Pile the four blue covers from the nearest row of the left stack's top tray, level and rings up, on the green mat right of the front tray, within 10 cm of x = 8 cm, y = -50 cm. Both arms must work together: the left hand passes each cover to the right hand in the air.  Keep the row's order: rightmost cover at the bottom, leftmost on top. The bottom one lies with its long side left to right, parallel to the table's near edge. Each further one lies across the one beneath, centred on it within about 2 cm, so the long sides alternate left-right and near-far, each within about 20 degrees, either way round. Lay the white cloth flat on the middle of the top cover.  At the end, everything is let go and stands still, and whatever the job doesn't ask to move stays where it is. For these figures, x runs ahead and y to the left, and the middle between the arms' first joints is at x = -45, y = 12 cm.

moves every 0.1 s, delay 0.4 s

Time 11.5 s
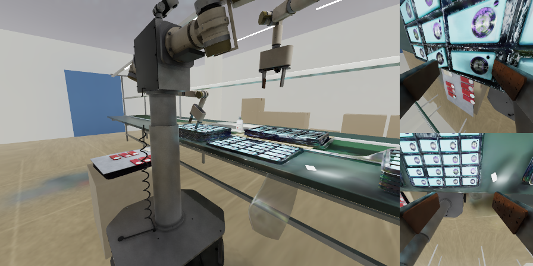C511 R594477454499600502565502424084 L486543584467586540558552437085

L500501503496500495500
L500500504496500496500
L501501503496500496500
L500501503497500496500
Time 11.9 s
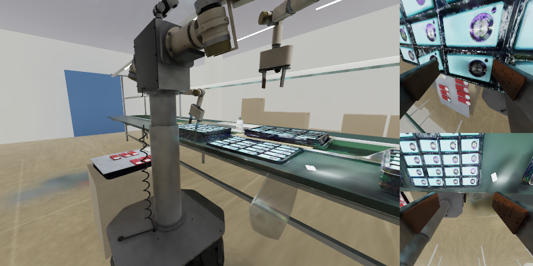C511 R594477454499600502565502424084 L487544585476592532563540434085

L500501502497500496500
L500500502497500496500
L500500502497500496500
L500501503497500496500
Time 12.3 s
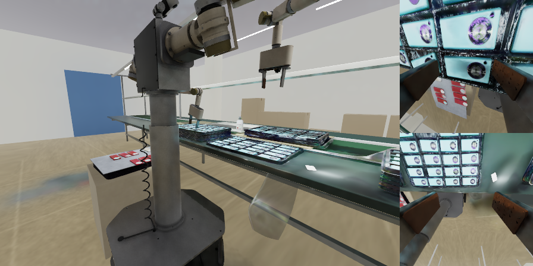C511 R594477454499600502565502424084 L487545586482595527565532431085

L500501503496500496500
L500501502496500496500
L500501503497499496500
L500501503497499496500
